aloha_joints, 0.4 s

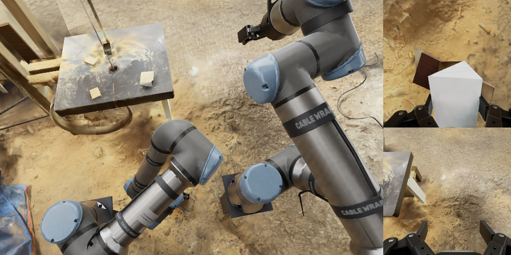R joints -72 -54 -112 -76 83 16, 380 -350 924, 47 1 -88, 0 -100 -1, 87. L joints -147 -172 -135 41 99 -37, 95 -11 172, 19 1 -98, -33 -94 -7, 71. Camera -88 -70 1455, 39 -7 -92, -18 -98 0
[-2.569, -2.996, -2.349, 0.722, 1.735, -0.654, 0.81, -1.252, -0.950, -1.962, -1.332, 1.442, 0.282, 1.00]

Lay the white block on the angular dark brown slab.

[-2.563, -3.110, -2.241, 0.721, 1.730, -0.649, 0.36, -1.252, -0.950, -1.962, -1.332, 1.442, 0.282, 1.00]
